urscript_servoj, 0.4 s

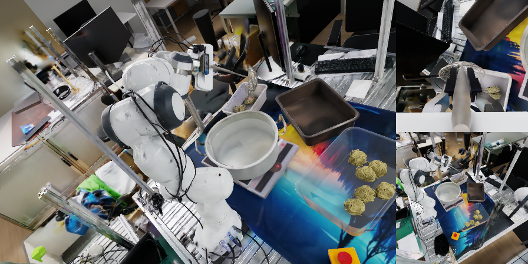R joints 38 -13 6 -131 -59 127 18, 480 288 393, 71 -28 -64, -70 -36 -62, 12. Camera -93 -518 1006, 26 70 -66, 69 -62 -38
servoj([0.6673, -0.2248, 0.1041, -2.2891, -1.0328, 2.2102, 0.3177])
rq_move(217)

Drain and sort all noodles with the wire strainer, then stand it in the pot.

servoj([0.6833, -0.4735, -0.0753, -2.2801, -0.6050, 2.1808, -0.1503])
rq_move(255)
